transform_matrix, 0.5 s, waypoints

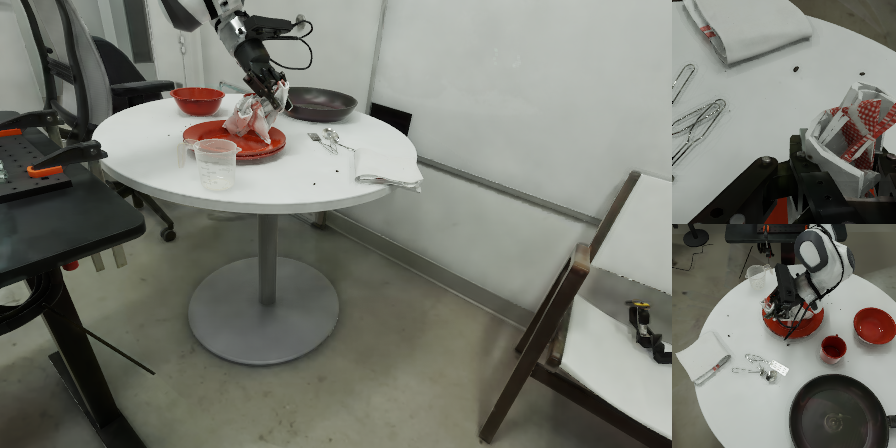R 631 -99 126, 7 -74 -67, -99 -15 6, 34. Camera 19 -754 353, 69 50 -53, 64 -76 11
matrix: 0.149 -0.986 0.073 0.631 -0.655 -0.153 -0.740 -0.099 0.741 0.063 -0.668 0.126; gripper: 0.034

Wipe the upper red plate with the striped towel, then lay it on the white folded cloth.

matrix: 0.156 -0.986 0.060 0.588 -0.661 -0.150 -0.736 -0.099 0.734 0.076 -0.675 0.121; gripper: 0.001
